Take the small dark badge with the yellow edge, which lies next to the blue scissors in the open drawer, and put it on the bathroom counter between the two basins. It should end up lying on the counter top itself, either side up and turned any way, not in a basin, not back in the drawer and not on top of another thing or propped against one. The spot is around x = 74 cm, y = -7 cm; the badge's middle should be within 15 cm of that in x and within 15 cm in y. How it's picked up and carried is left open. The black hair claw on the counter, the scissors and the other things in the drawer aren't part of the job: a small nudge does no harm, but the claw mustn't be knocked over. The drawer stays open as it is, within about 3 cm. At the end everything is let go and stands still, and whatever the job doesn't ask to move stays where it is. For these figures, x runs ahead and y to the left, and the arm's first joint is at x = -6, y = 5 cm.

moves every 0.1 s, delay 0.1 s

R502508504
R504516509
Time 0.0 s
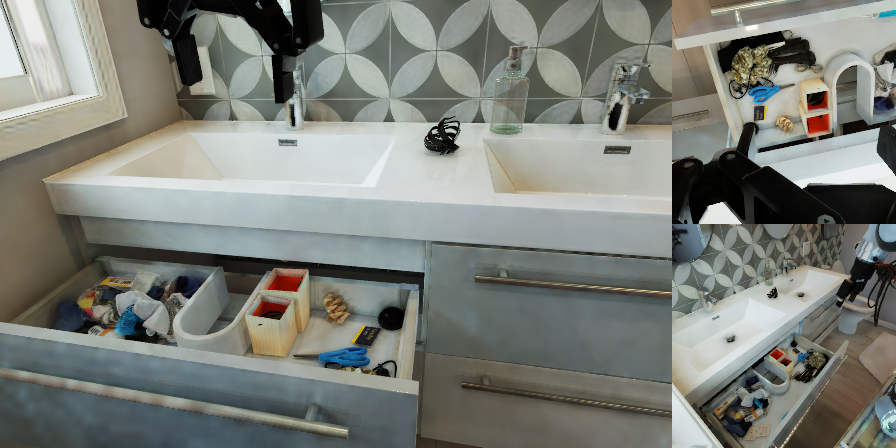C527 R478520343495598520409487540088e416444230

R508532518501501502500
R512546527502501503500
R514560536503502507500
R516570541504502510500
R519575544505503512470
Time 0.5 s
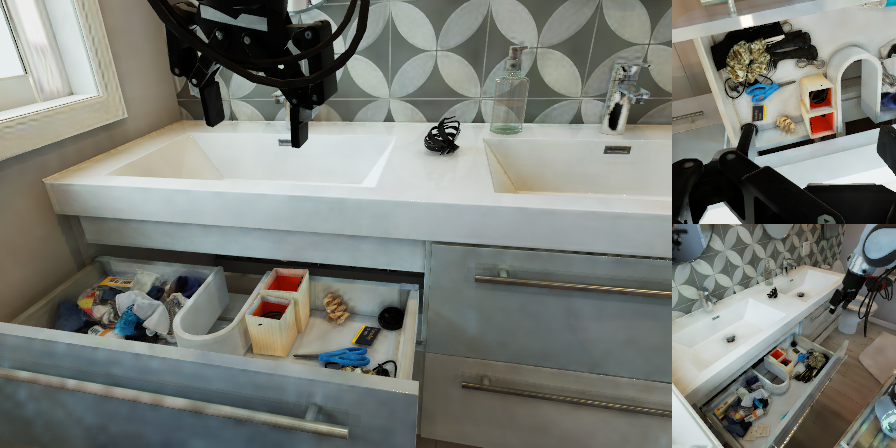C527 R480533350493597522410484541088e422439238

R522577544506503512470
R525578544508504508472
R528578545508505504482
R531577545508505498492
R532572543507505493500
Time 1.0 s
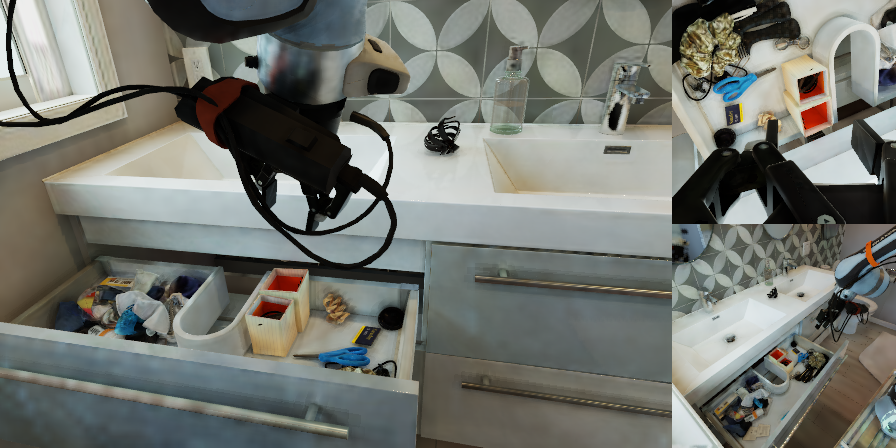C527 R485560364480592535417466543057e440432264

R529556534504503491500
R530555533502503487500
R526541526501502488500
R527545529501502485500
R521537524501501487500
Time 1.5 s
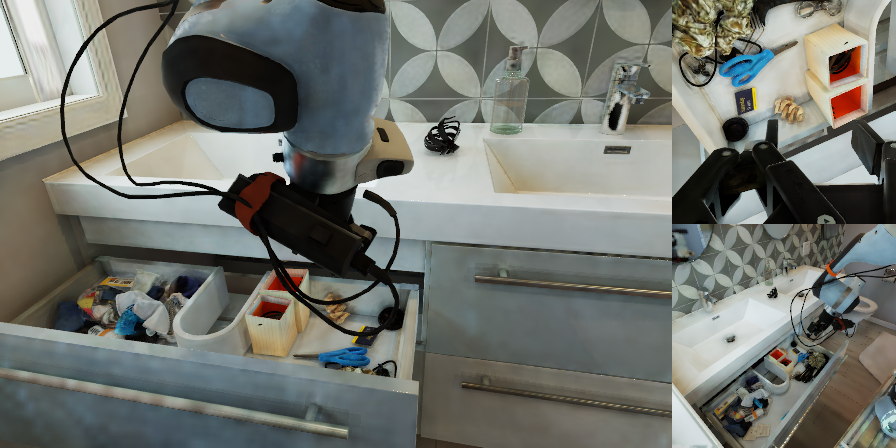C527 R491580374490591541417470546057e444435296

R520537524500501486500
R519538523499501485500
R520538524499501484500
R520540525499501483500
R523550529499501481500
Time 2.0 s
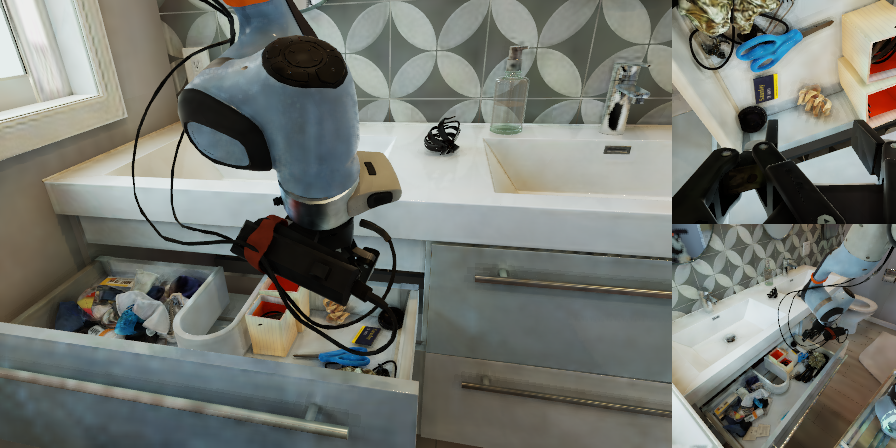C527 R496592381504590543414481548057e442444315

R526560533498500479500
R529561533498500480500
R529560531497499482500
R526548527498499487500
R523537523500499490500
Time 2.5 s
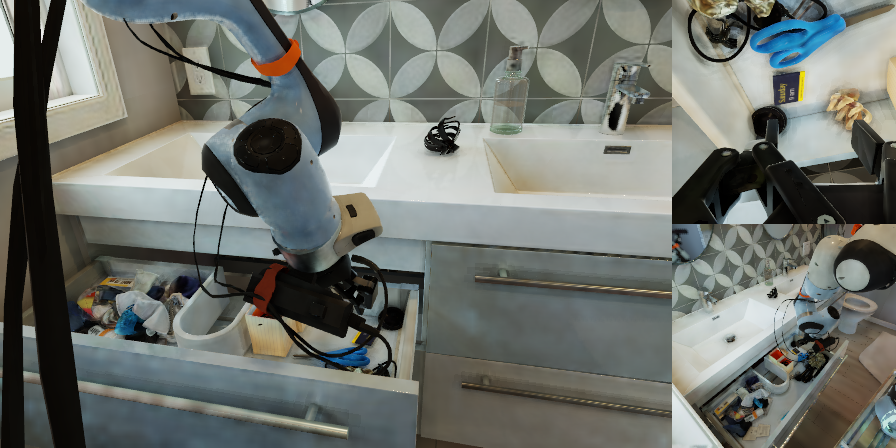C527 R500611390521588542413497550057e436462335

R519520517501499493500
R516508512501499495500
R512500509501499496500
R509496508502500497500
R507495507
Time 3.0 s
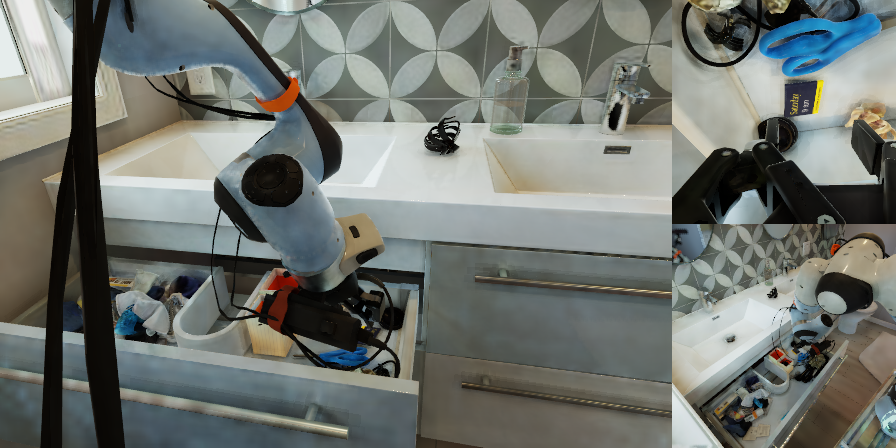C527 R504619393526588541413503549057e432473343

R505496506
R503498504
R502500503
hold
hold
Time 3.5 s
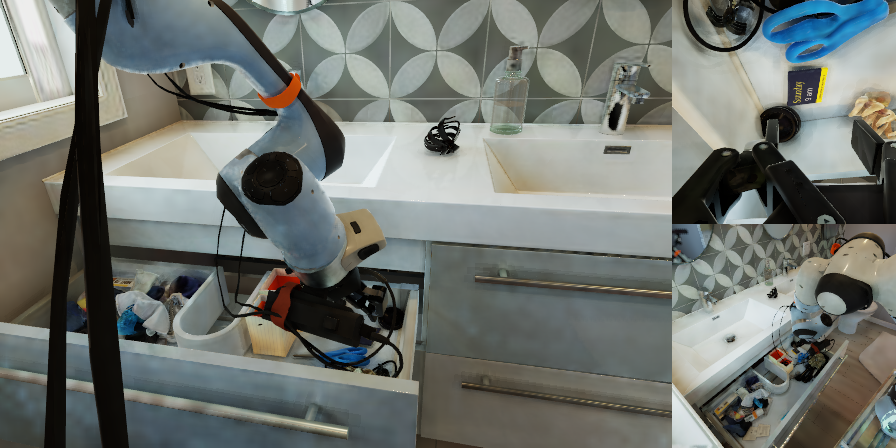C527 R506618395527586542413504549057e432473343

hold
hold
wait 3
R501507503
R502516505500499501500
R505526509
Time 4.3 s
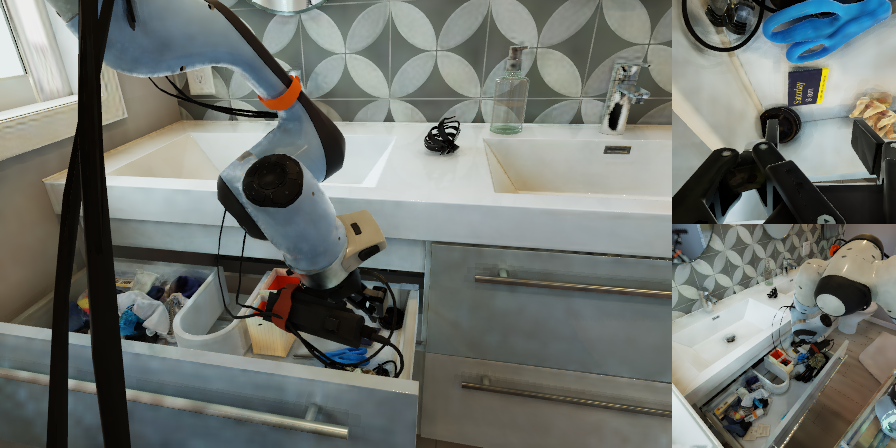C527 R506619395527586542413504549057e431474343

R507534511
R509537512
R509537513
R507533512
R506528511
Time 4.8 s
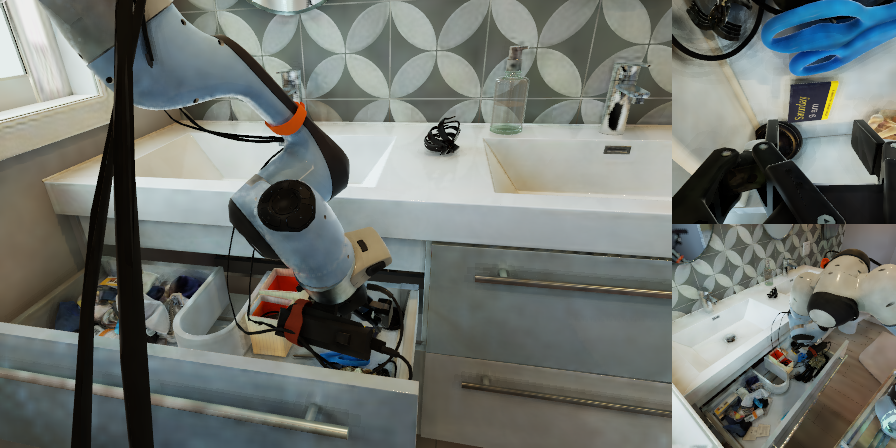C527 R508628399527586543411505546057e432483347

R504522509
R503517508500502502500
R502512505500503502500
R500508503500503502500
R499506501500503502500
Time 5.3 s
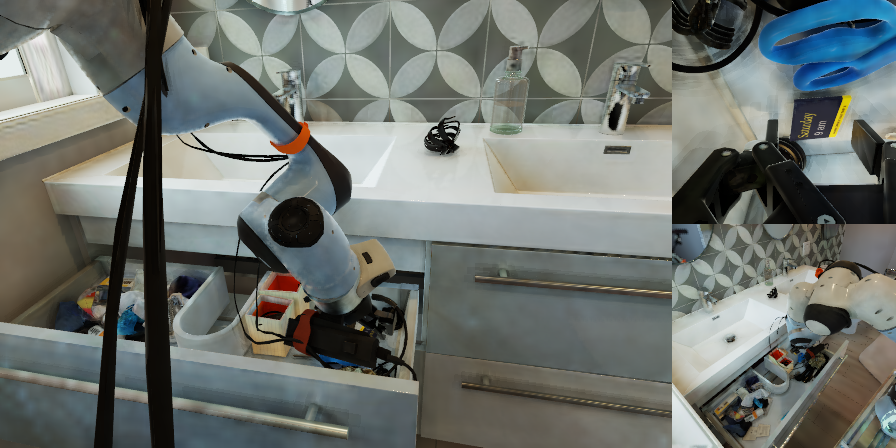C527 R510634402527586543411506545057e432490350

R499504500500503503500
R499504500500503503493
R499504500500503503493
R499503499500502502488
R499502499499502501494
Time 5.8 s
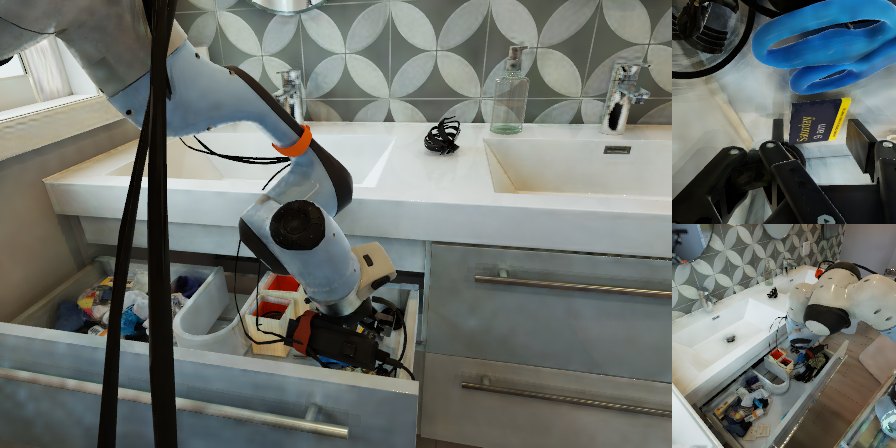C527 R510635402527586543412504547050e433491350

R499501499499501500489
R499502497499500500494
R499502497
R499502496
R499503496499500500462
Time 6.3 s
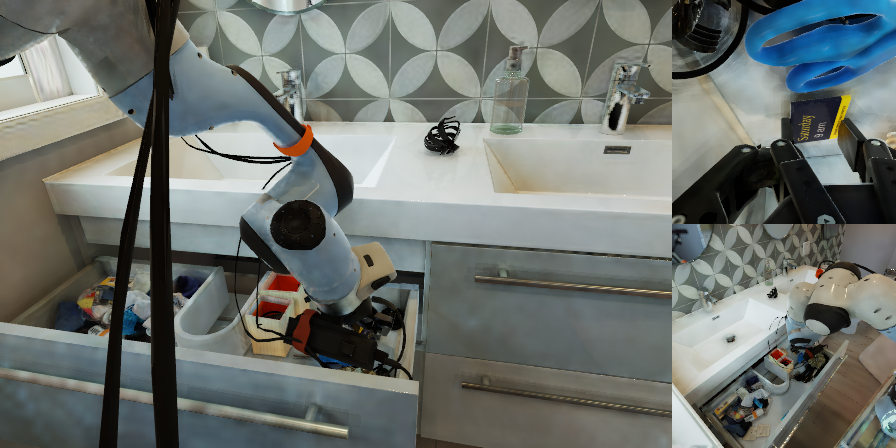C527 R510635403527586543412503548038e434491350

R499503496499500500462
R500499496499500500462
R500495496
R499489496
R499482495
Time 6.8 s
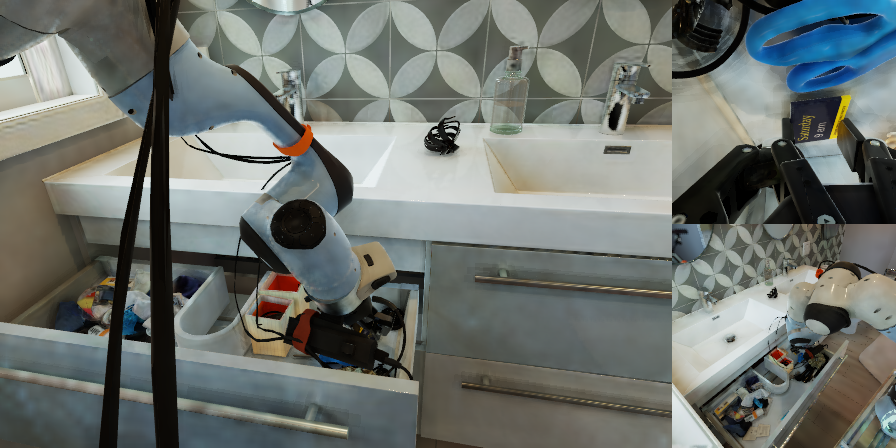C527 R510635403527586543412503548037e434491350

R497479495
R495476496
R495477497
R495480498
R495484498
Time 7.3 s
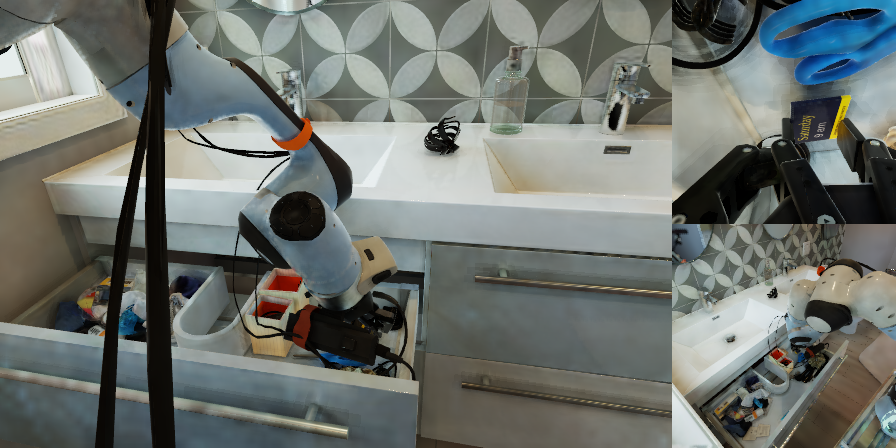C527 R511633402527587542412505548037e434489349

R495487498
R495488498
R496489499
R496491500
R498494500
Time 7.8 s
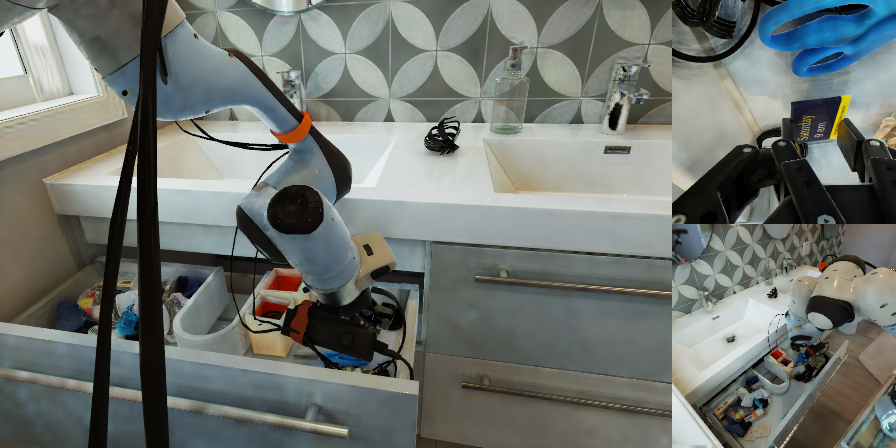C527 R510630401527587542413504549037e434486349

R499498500
hold
R502502500
R503502501
R503502502
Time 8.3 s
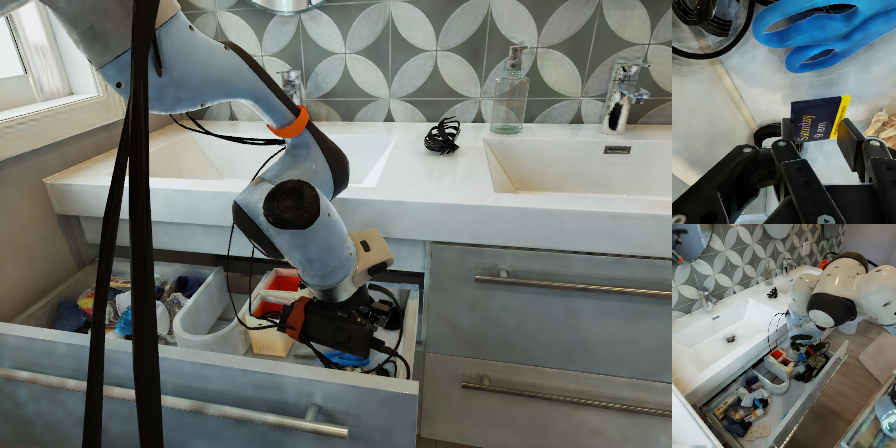C527 R509629401527587542413503549037e433484348

R502502502
R501503502
R501503502
R501503501
R501503500
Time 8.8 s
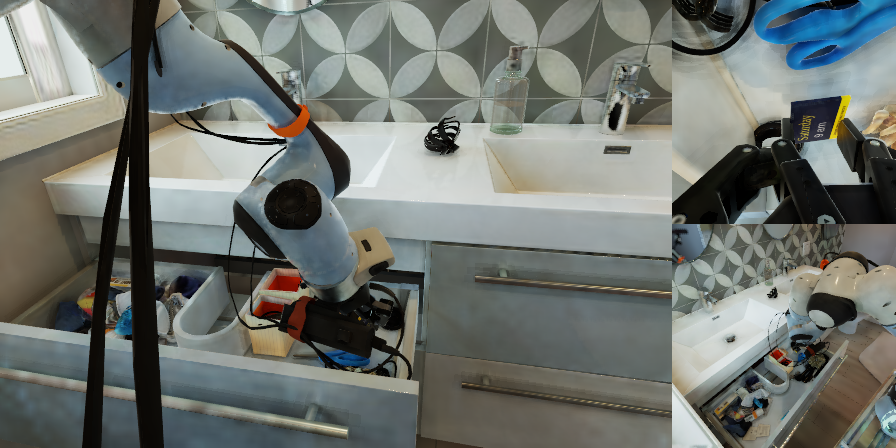C527 R509628401527586543412503548037e433484348

R501503500
R501502501
hold
R501500502
R501500502
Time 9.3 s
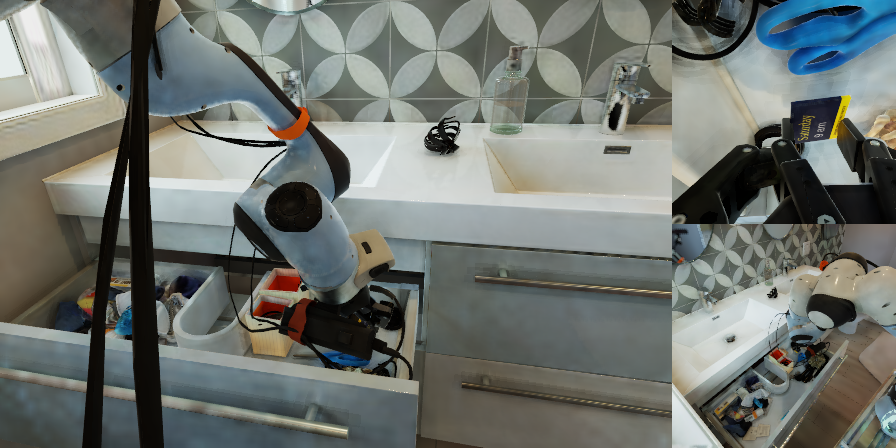C527 R509629401526587542412503548037e433485348

R501500502
hold
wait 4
R498491495
R496483491
R490465483501500502490
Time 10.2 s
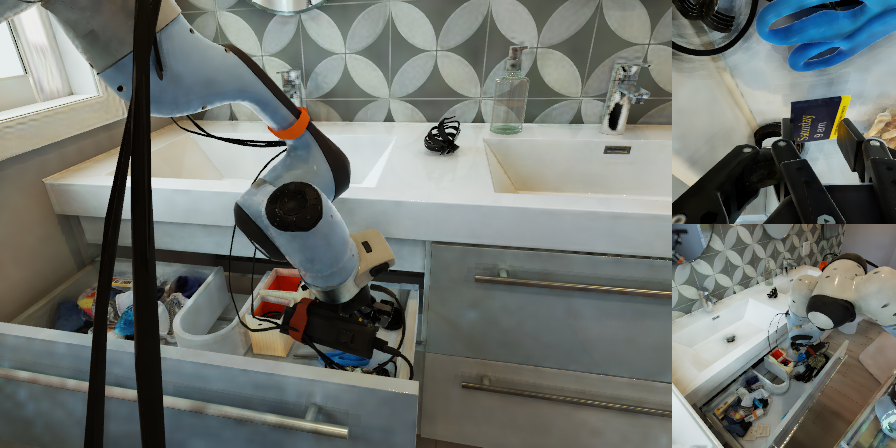C527 R510629401527586543412504548037e433484348

R482448474501500504490
R475429466503499508490
R470415461505497511490
R469405460506496513490
R467401461507495515490
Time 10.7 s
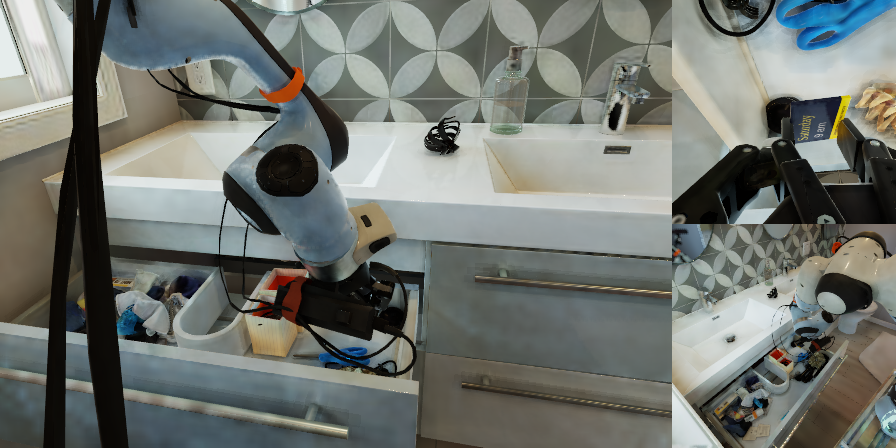C527 R508613394525587543412502547037e433470340

R471399468507494514490
R476399473506493513490
R490401489504494509490
R500407502503494505490
R499433504503496503490
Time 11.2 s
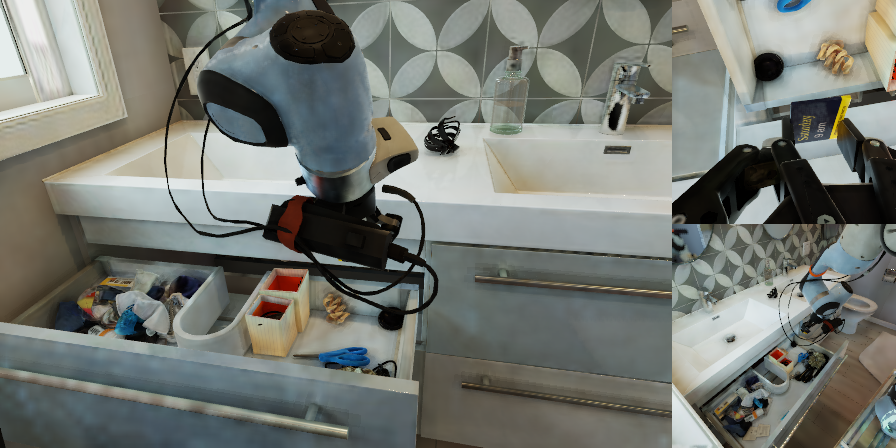C527 R506580389512587548409490539037e440443314

R509447516502497501490
R521458526500497499490
R535466540498498497490
R544471554497499496490
R551482562497500495490
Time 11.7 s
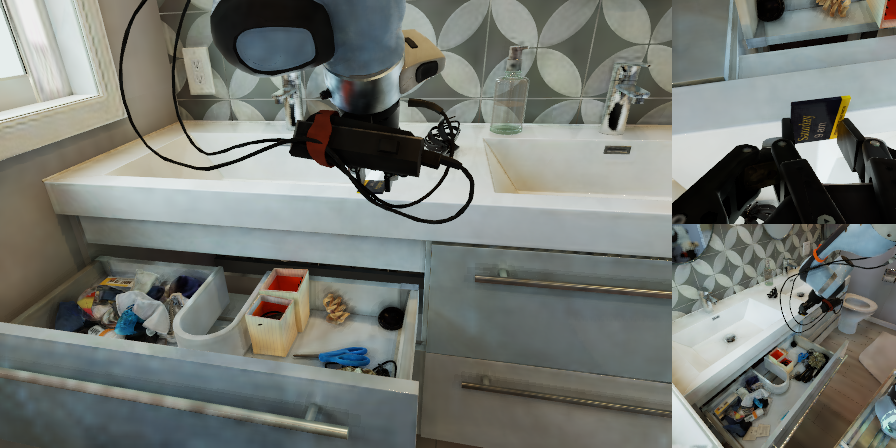C527 R515559399511585551407492535037e443438303

R555494566495501494490
R556507567494501494490
R556516568494501494490
R551525562495501495490
R546531557496500496490
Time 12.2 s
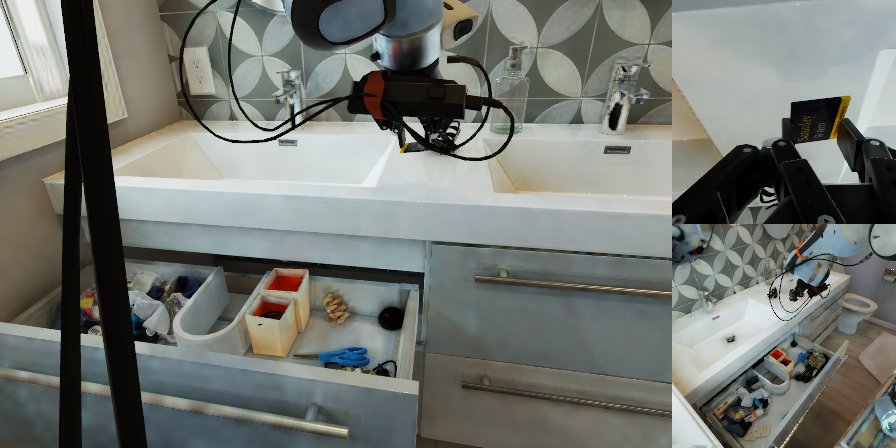C527 R533554420518585549406500535037e445448319

R535537545497500498490
R526539535
R515534523
R508527516
R503516512
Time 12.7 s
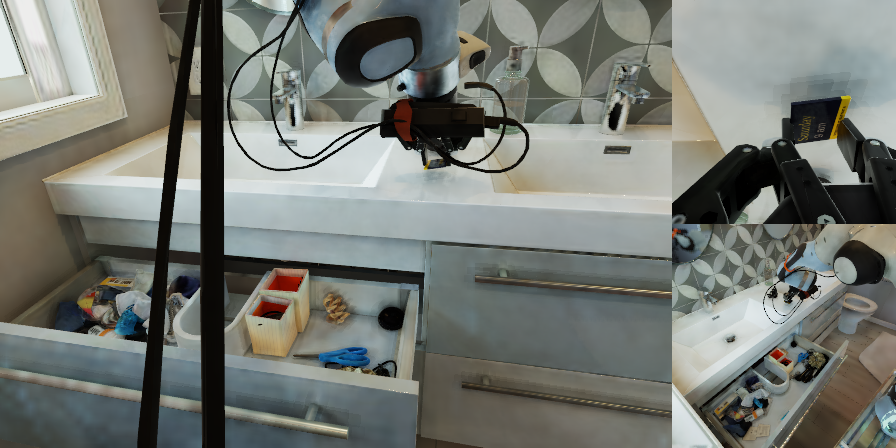C527 R545567432522587545406506534037e451463334

R501507509
R500502507
R500501506
R499501505502501502540
R499500504501501502540
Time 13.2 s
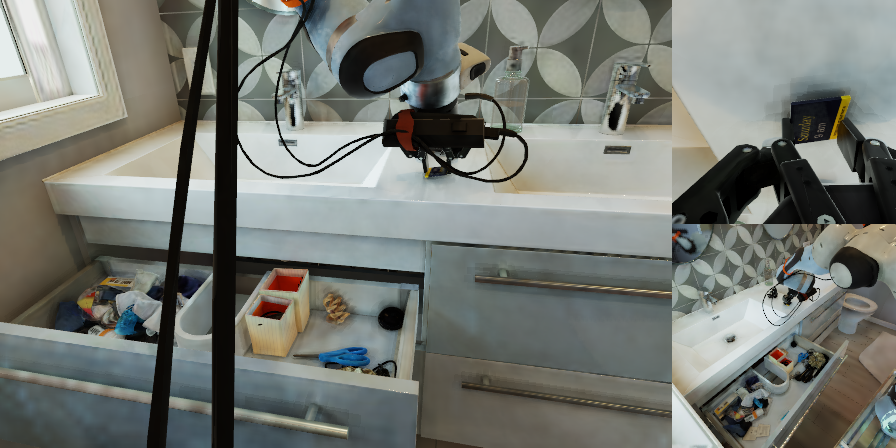C527 R545570434521587545406505535037e452466336

R499500504501501502540
R499500504501501502540
R499500503501501501533
R500500502501500501524
R500500501500500501515
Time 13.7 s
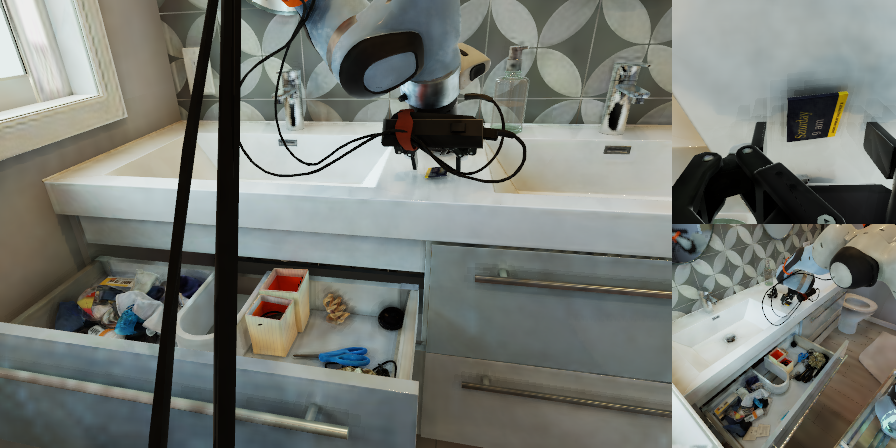C527 R545570435521587545406504535078e452466336

R500500500500500500505
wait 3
R499494496
R498488493
R495475486
R492462479
R488454472
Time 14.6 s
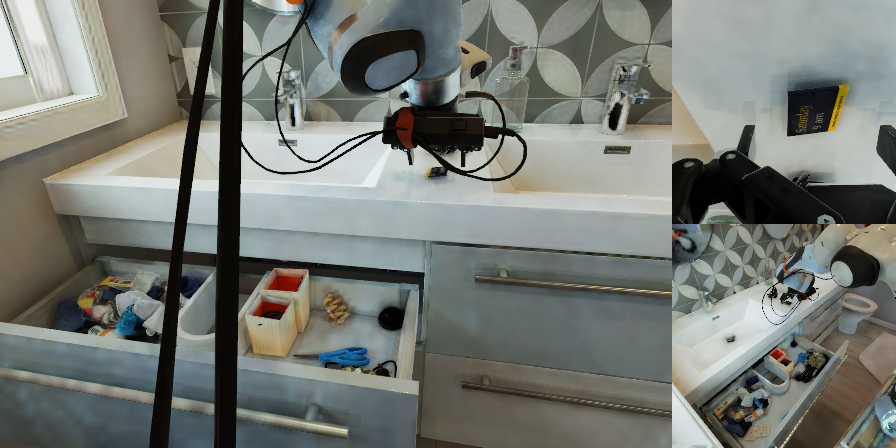C527 R546568435521586546406504535088e453465335

R483452466
R480460466
R479468468499500503500
R482482473498500503500
R485492478498499503500
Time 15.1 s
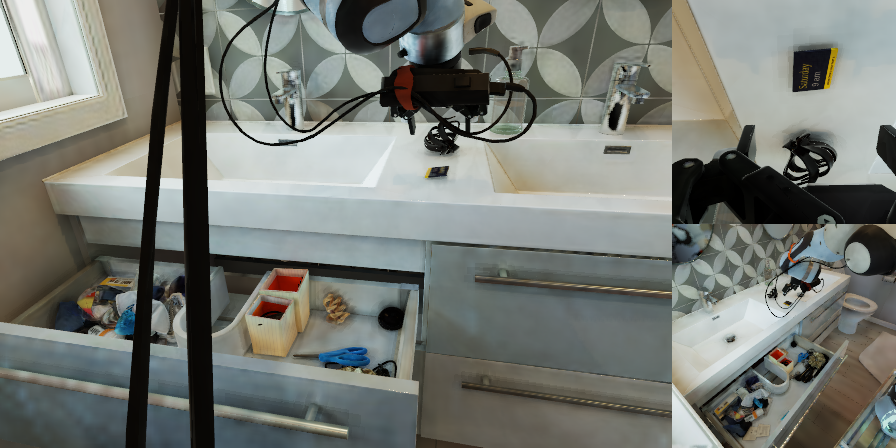C527 R544552430523585547407505536088e449455328

R488498482498499502500
R490501485498499502500
R491500486
R491499487
R492498489
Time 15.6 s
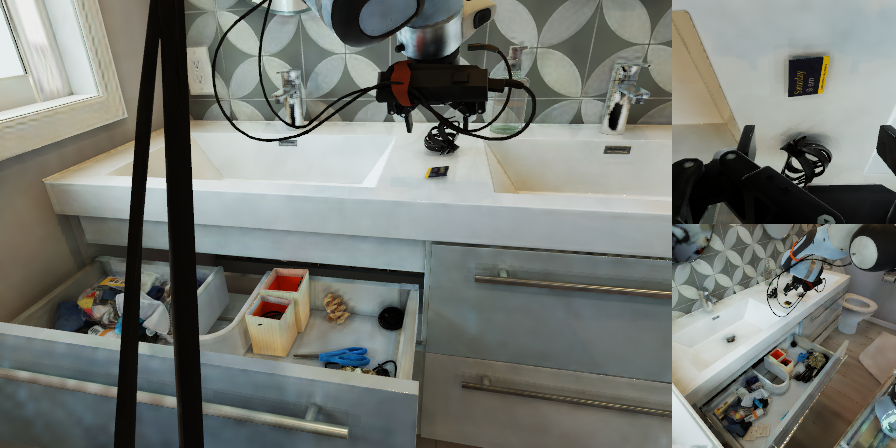C527 R542552427521586546407504536088e448453325

R494497492
R497497495
R499499498
hold
R502501502
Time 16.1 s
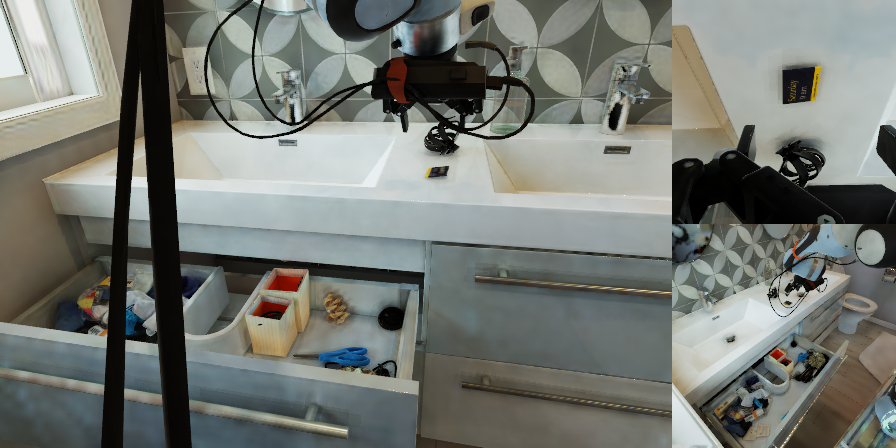C527 R540551425520587546406503535088e448451323

R502501502
R502501502
R502501502
R502501502
R502501502
R502501502
R502501502
R502501502
R502501502
R502501502
R502501502
R502501502
R502500502
R502500502
R502500501
hold
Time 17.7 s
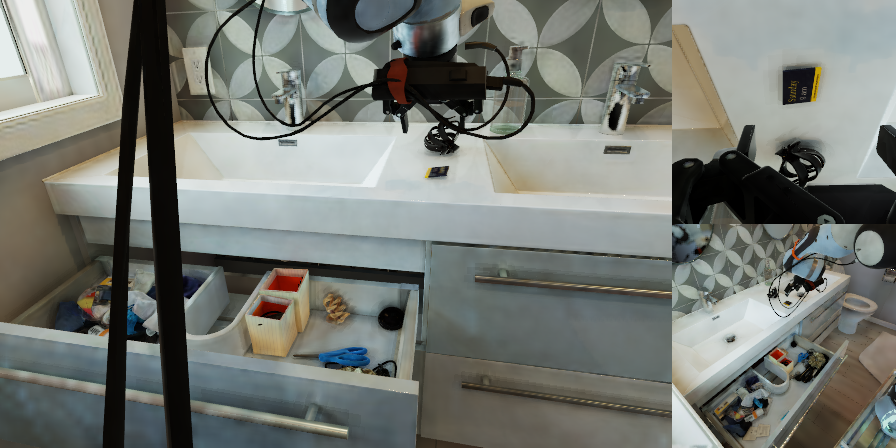C527 R540551425520587546406503535088e448451323

hold
hold
hold
hold
hold
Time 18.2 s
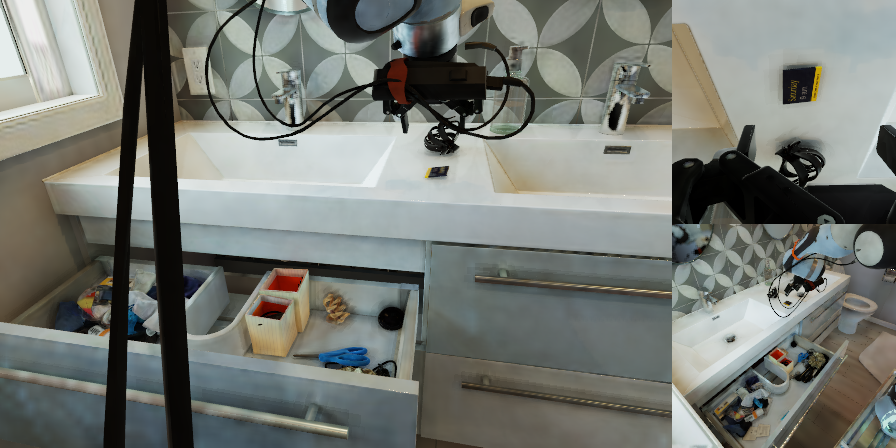C527 R541551425520587546406504534088e448451324

done
